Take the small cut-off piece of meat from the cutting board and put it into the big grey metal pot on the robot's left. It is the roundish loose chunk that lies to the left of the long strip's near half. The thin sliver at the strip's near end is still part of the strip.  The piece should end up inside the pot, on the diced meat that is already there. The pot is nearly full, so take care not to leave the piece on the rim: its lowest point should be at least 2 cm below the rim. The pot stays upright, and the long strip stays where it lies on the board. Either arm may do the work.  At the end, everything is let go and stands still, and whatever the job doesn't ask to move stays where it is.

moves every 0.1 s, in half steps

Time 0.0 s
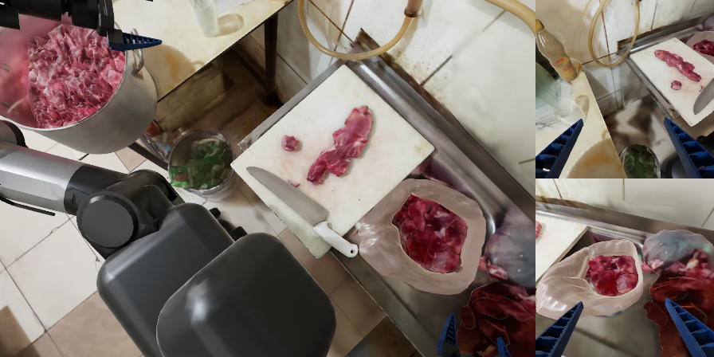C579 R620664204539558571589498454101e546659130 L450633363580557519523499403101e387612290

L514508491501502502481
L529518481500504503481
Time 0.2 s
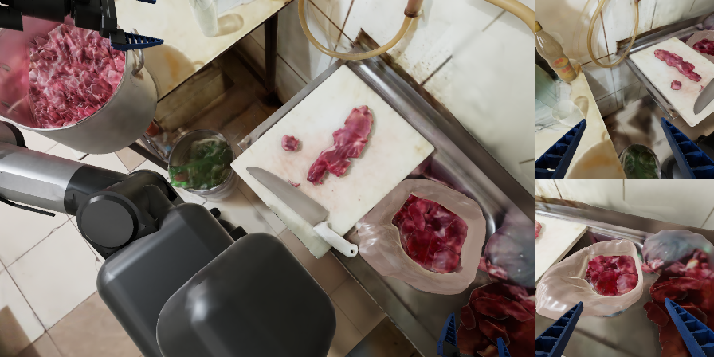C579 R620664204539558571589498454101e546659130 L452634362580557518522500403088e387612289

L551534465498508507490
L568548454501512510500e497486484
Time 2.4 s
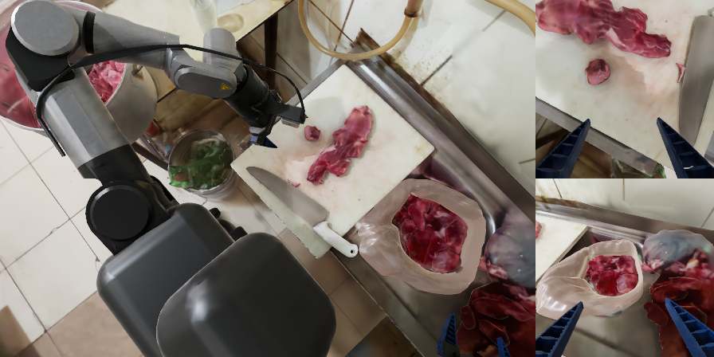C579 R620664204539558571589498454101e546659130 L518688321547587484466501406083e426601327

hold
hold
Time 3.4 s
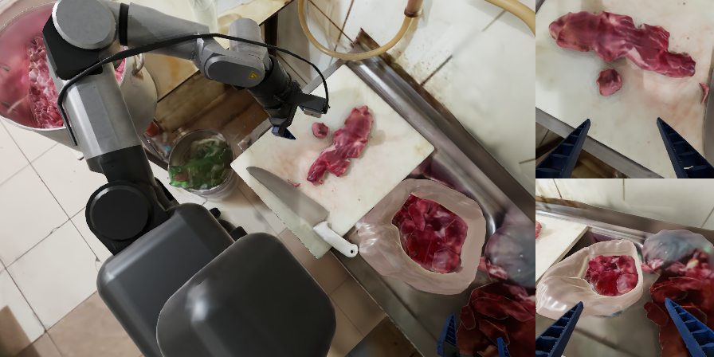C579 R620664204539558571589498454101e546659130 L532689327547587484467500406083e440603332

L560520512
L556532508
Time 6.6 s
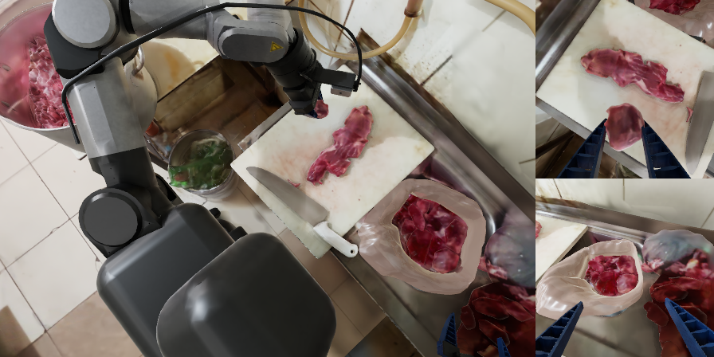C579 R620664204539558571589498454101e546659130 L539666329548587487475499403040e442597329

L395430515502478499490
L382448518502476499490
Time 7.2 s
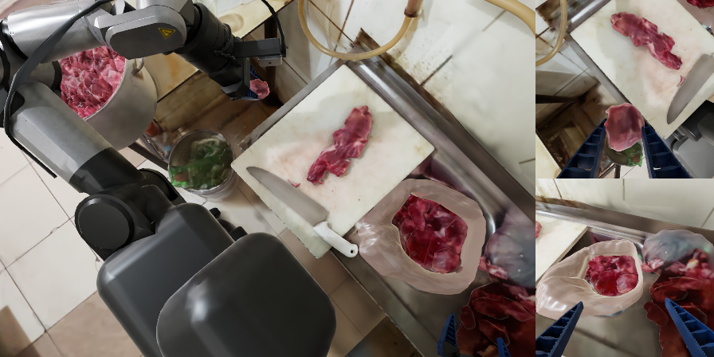C579 R620664204539558571589498454101e546659130 L500652335549587502506499400040e407601314

L376468520502466499490
L375470519503466497490
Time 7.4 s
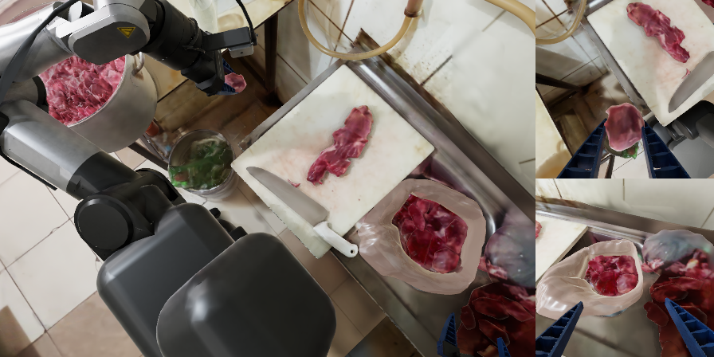C579 R620664204539558571589498454101e546659130 L487649337548587509519500402040e398605307

L373470520503466497490
L373472520502466499490
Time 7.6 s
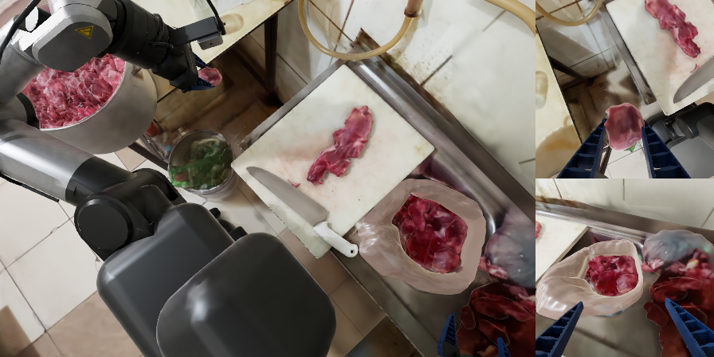C579 R620664204539558571589498454101e546659130 L474647339547587515531500405040e392609298

L373474520502464499490e455502402
L373476520502464499490e464486395
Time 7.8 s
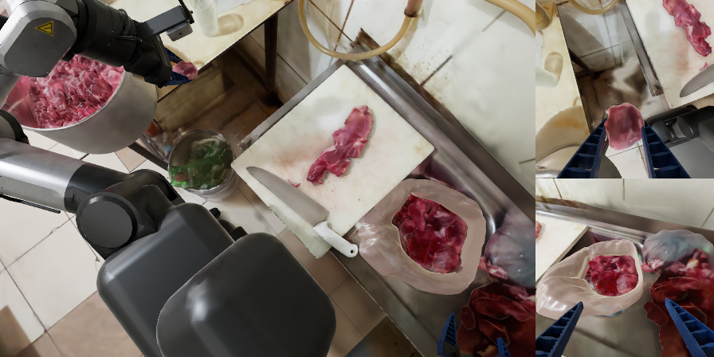C579 R620664204539558571589498454101e546659130 L461644341545587522543500410040e387610289

L369478521500464500490
L368482519500466500490
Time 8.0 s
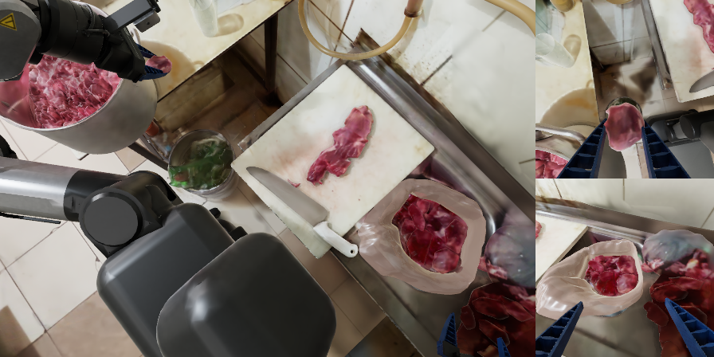C579 R620664204539558571589498454101e546659130 L447642343542587527554500416040e385609280

L368482519500466500490e491484424
L369488518500468500490e499472428
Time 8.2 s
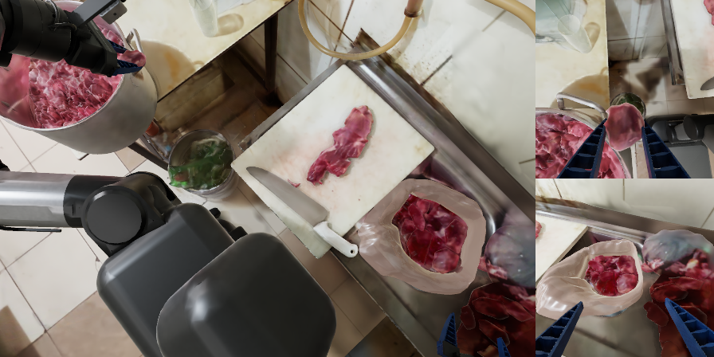C579 R620664204539558571589498454101e546659130 L433641345538587532563501422040e384609273

L366494518500468500490
L369504518499472498490
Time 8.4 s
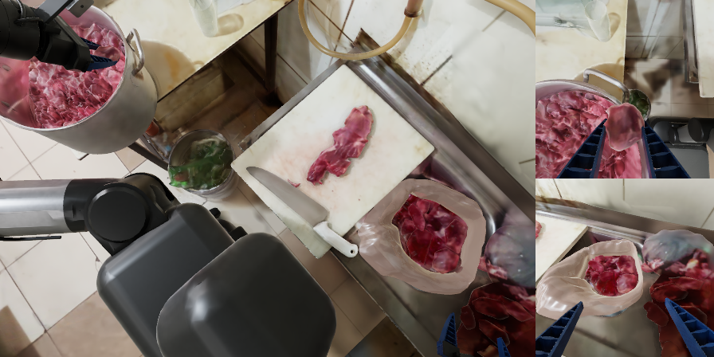C579 R620664204539558571589498454101e546659130 L420640348535587536571501430040e384607268

L369512518499474498490e504480468
L374532517500476500490e505480475
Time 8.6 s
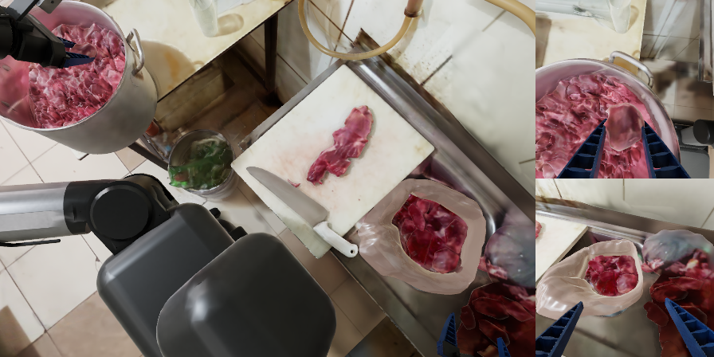C579 R620664204539558571589498454101e546659130 L407642350532586539577501436040e384606265

L374546514498478501490
L401562510497486500490
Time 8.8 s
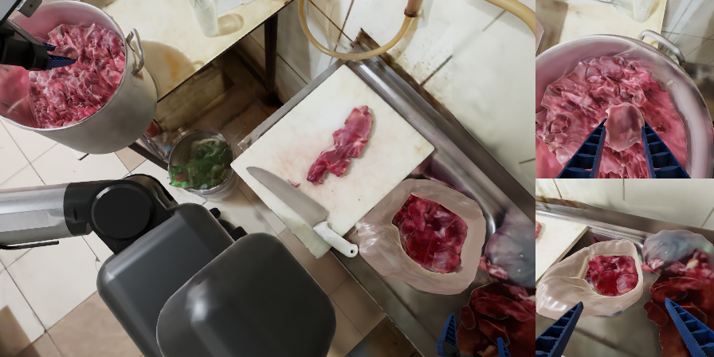C579 R620664204539558571589498454101e546659130 L394647351528587541581501441040e384606264

L430570509499492498490
L458562506e502496496
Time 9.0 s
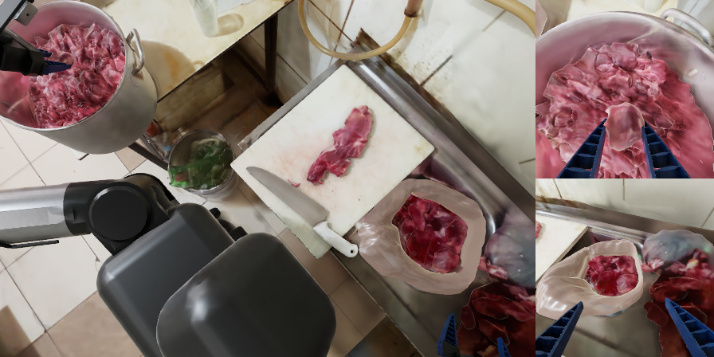C579 R620664204539558571589498454101e546659130 L388654353528587541582501442040e384608265

L474554503e504484492
L483532496
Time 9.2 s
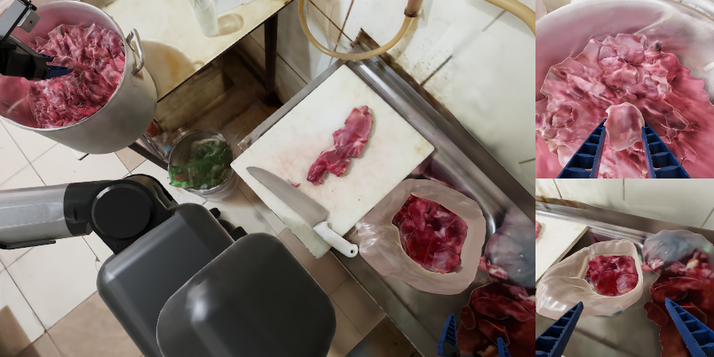C579 R620664204539558571589498454101e546659130 L386659353528587541582501443040e384607264

L497510497
hold
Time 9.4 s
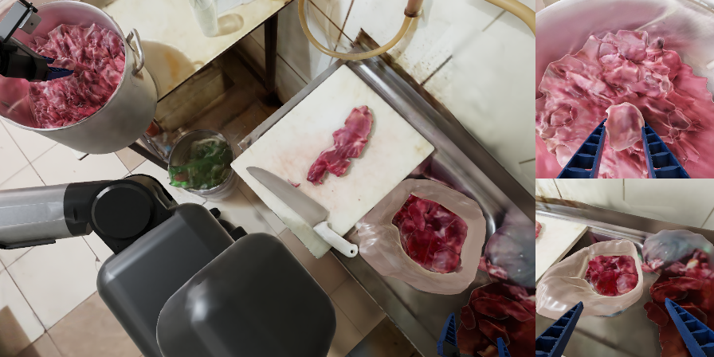C579 R620664204539558571589498454101e546659130 L385660353528587541582500443040e384607264

hold
L503502500
L503506500
L502508499
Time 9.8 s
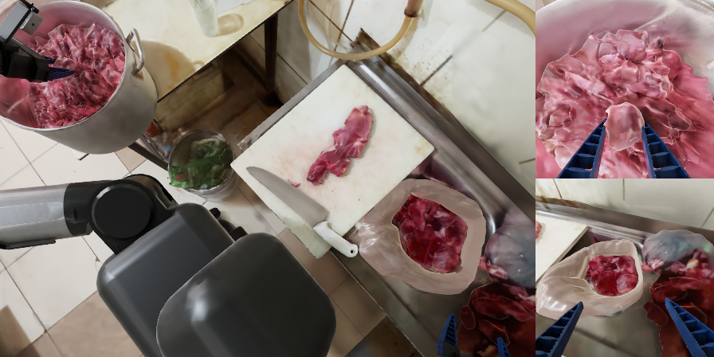C579 R620664204539558571589498454101e546659130 L386660353528587541582500443040e384607264

L500508500e505482496
L500508500e506476498
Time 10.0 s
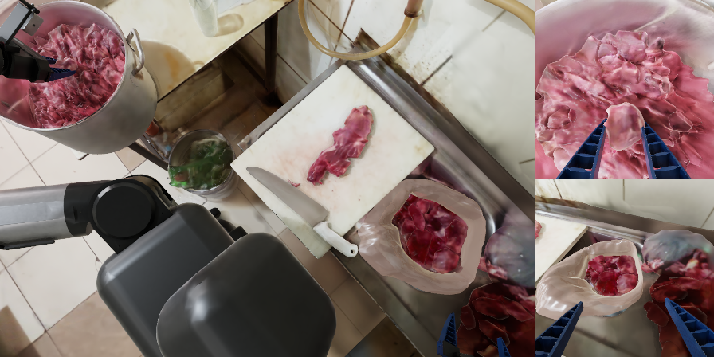C579 R620664204539558571589498454101e546659130 L386661353528586541582500443040e385605264

L497510497
L500510500
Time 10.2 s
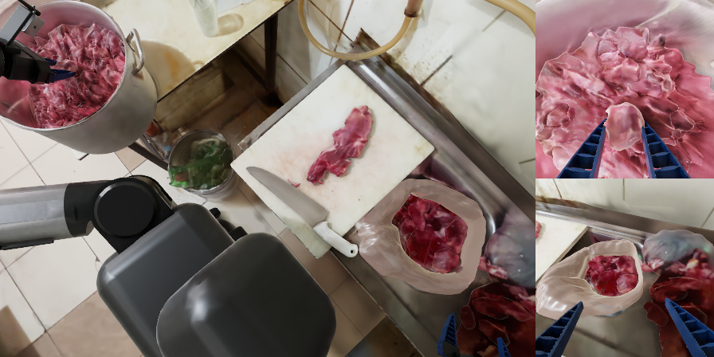C579 R620664204539558571589498454101e546659130 L385662352528587541582500443040e385604263

L503508500
L503508500
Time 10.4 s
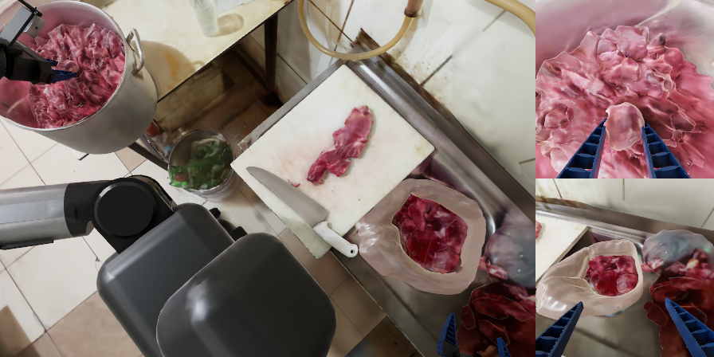C579 R620664204539558571589498454101e546659130 L386663352528587541582500443040e385604263

L500508500e504488499
L500508500e504486499
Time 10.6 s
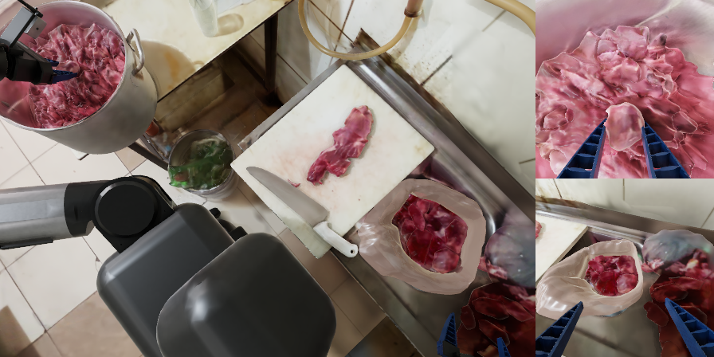C579 R620664204539558571589498454101e546659130 L385663353528587541582500443040e385604263

L500510497
L502510499
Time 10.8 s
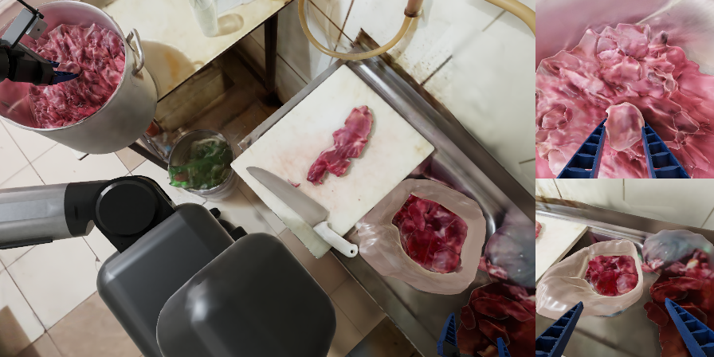C579 R620664204539558571589498454101e546659130 L385664353528587541582500443040e385603263

L502510499
L500500500
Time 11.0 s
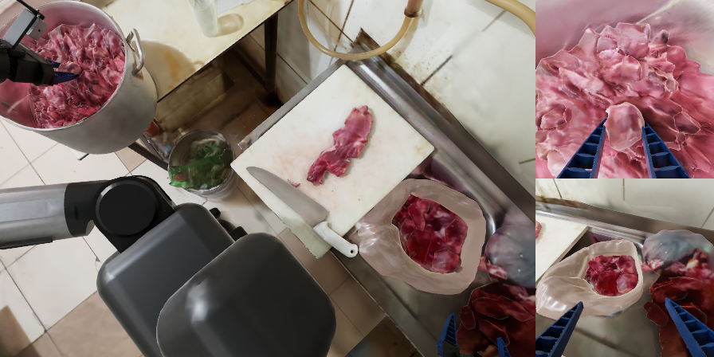C579 R620664204539558571589498454101e546659130 L385664353528587541582500443040e385603263

L500500500
hold
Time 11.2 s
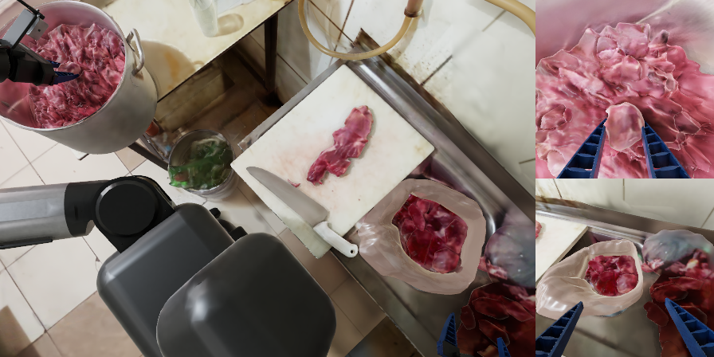C579 R620664204539558571589498454101e546659130 L385664353528587541582500443040e385603263

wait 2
L500500500500500500530
L500500500500500500530
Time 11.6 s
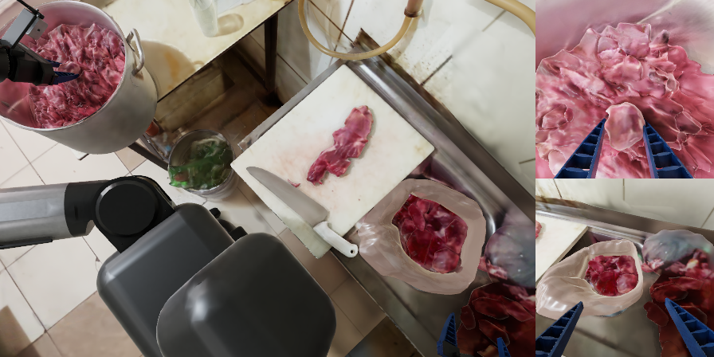C579 R620664204539558571589498454101e546659130 L384664353527587542583501444052e385603263

L502502499500500500525
L510504494497502497508
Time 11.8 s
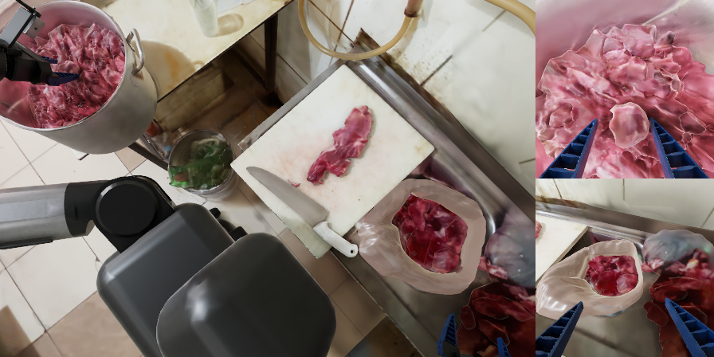C579 R620664204539558571589498454101e546659130 L384664354526586543583502445065e385603263

L512506493
L512506493
L512506493
L512496493
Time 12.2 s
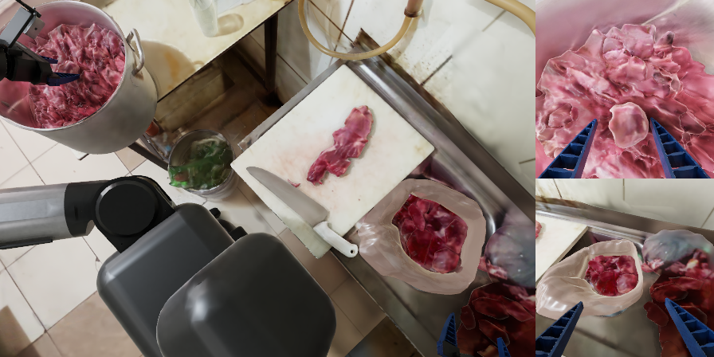C579 R620664204539558571589498454101e546659130 L384664353527586543583502444066e385603263

L512486493
L508460491
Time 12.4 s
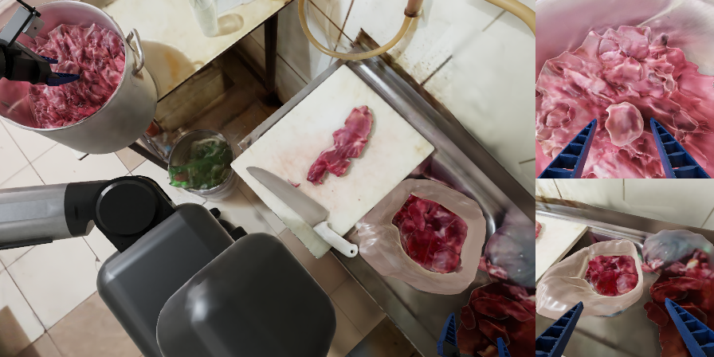C579 R620664204539558571589498454101e546659130 L385662352528587541582500443067e386602263

L499440493
L488420489
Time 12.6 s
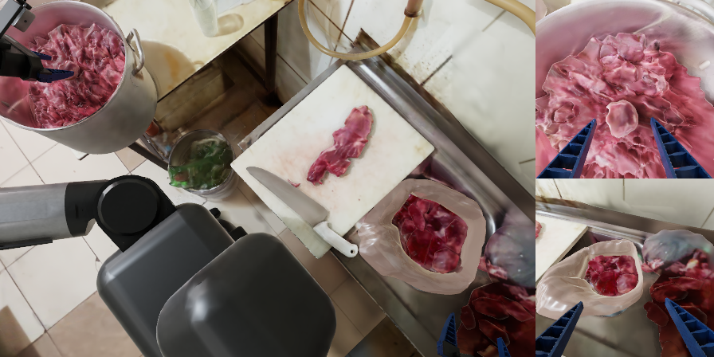C579 R620664204539558571589498454101e546659130 L385655351529587541582499443068e387599264

L486410483e523444499
L486420486e526444499
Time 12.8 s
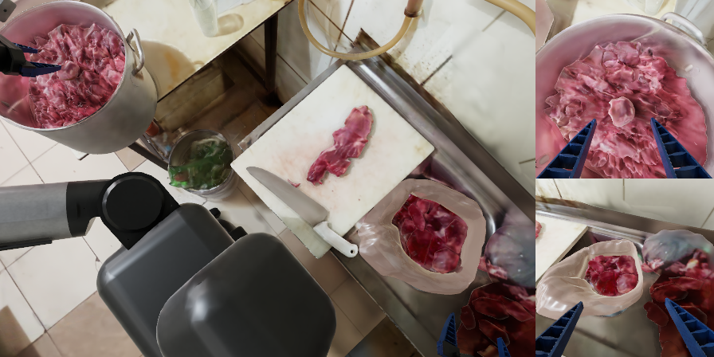C579 R620664204539558571589498454101e546659130 L384646349529586541582499443068e389594263

L484438484
L491466492
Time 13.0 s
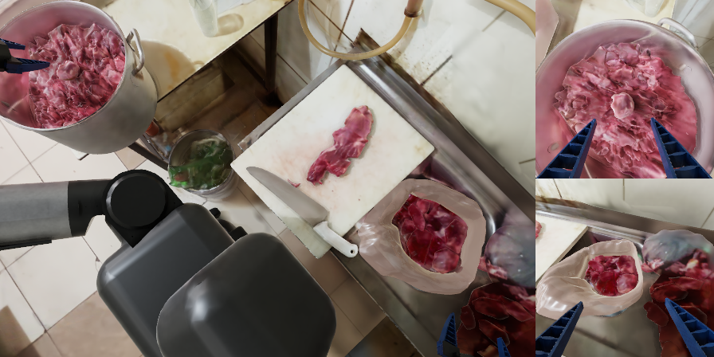C579 R620664204539558571589498454101e546659130 L382641348528587541582500443068e390591264

L497488500
hold
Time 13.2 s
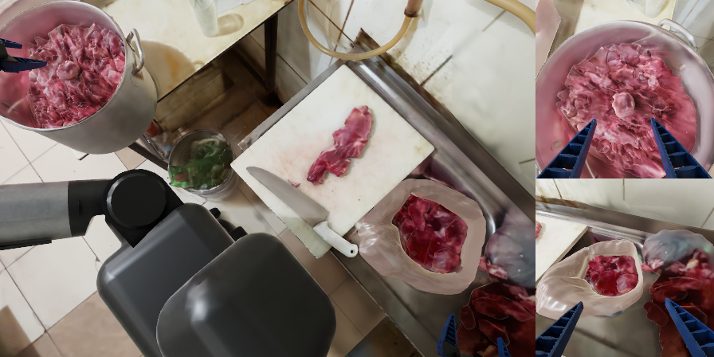C579 R620664204539558571589498454101e546659130 L382640348528587541583500444068e390591264

hold
hold
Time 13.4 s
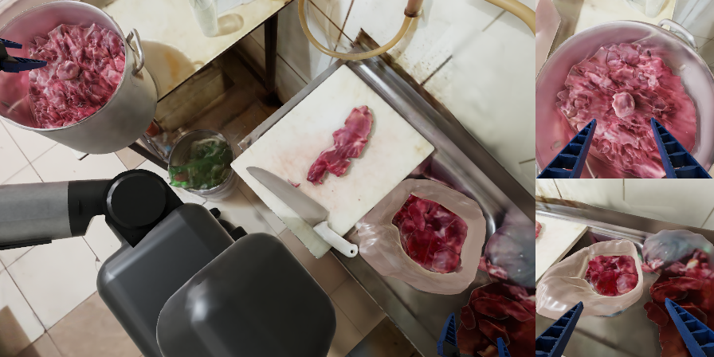C579 R620664204539558571589498454101e546659130 L382640348528587541583500444068e390591264

hold
hold
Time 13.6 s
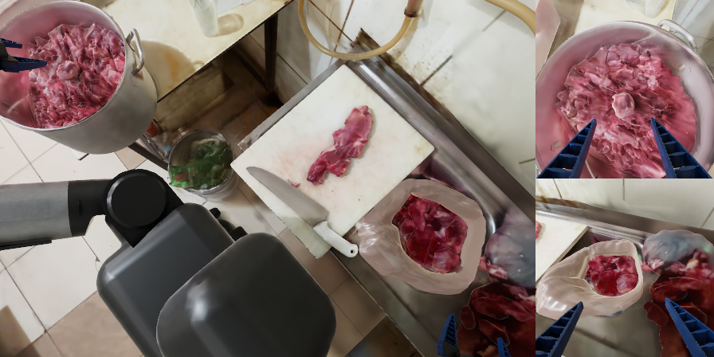C579 R620664204539558571589498454101e546659130 L382640348528587541582500443068e390591264

hold
hold
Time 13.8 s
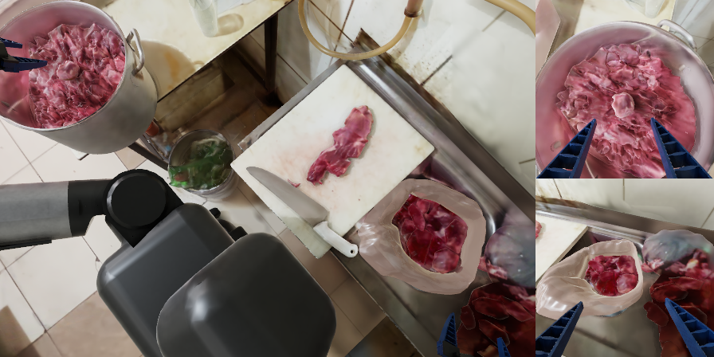C579 R620664204539558571589498454101e546659130 L382640348528587541582500443068e390591264

hold
hold
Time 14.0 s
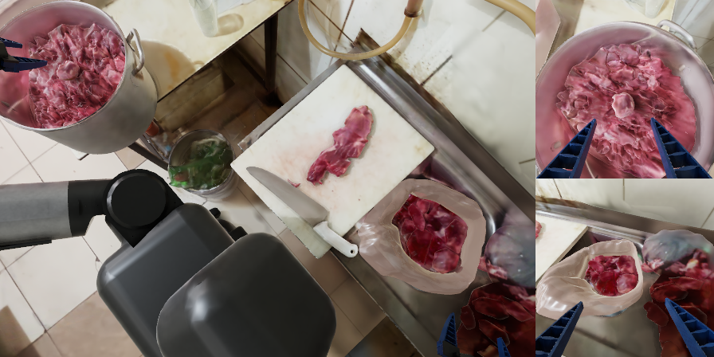C579 R620664204539558571589498454101e546659130 L382640348528587541582500443068e390591264

hold
hold
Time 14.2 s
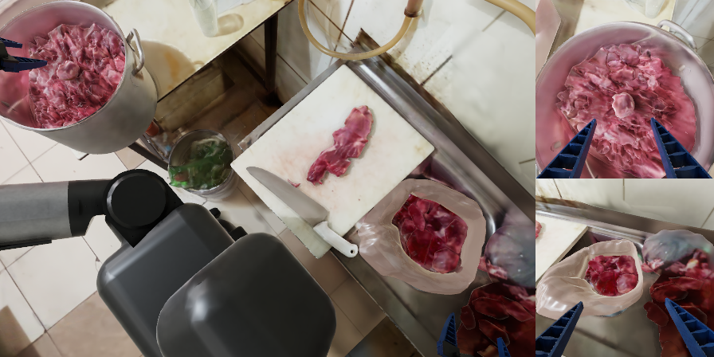C579 R620664204539558571589498454101e546659130 L382640348528587541582500443068e390591264

done
